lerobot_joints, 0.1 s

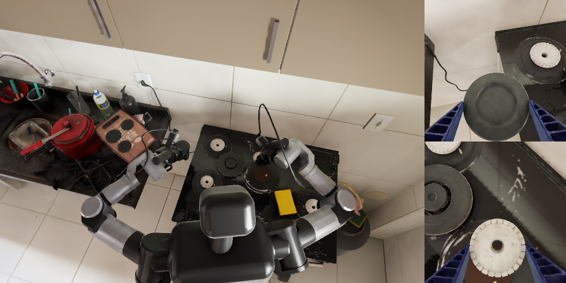R joints -39 -71 16 -113 -73 78 -77, 447 -260 81, 46 25 -85, 48 -88 0, 68. L joints -60 70 -47 -112 58 50 55, 528 134 122, 67 -39 -63, -50 -87 0, 83. Camera -141 22 1251, 52 -4 -85, -10 -99 -2
{"right_j1.pos": -38.8, "right_j2.pos": -70.5, "right_j3.pos": 16.4, "right_j4.pos": -113.4, "right_j5.pos": -73.2, "right_j6.pos": 77.7, "right_j7.pos": -77.2, "right_grip.pos": 66, "left_j1.pos": -60.4, "left_j2.pos": 70.4, "left_j3.pos": -46.6, "left_j4.pos": -111.9, "left_j5.pos": 57.7, "left_j6.pos": 50.2, "left_j7.pos": 55.5, "left_grip.pos": 80}

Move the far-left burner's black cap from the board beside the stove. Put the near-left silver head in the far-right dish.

{"right_j1.pos": -26.1, "right_j2.pos": -77.0, "right_j3.pos": 6.6, "right_j4.pos": -111.6, "right_j5.pos": -77.5, "right_j6.pos": 73.2, "right_j7.pos": -82.0, "right_grip.pos": 52, "left_j1.pos": -57.9, "left_j2.pos": 65.1, "left_j3.pos": -50.3, "left_j4.pos": -110.9, "left_j5.pos": 54.9, "left_j6.pos": 44.7, "left_j7.pos": 60.5, "left_grip.pos": 67}
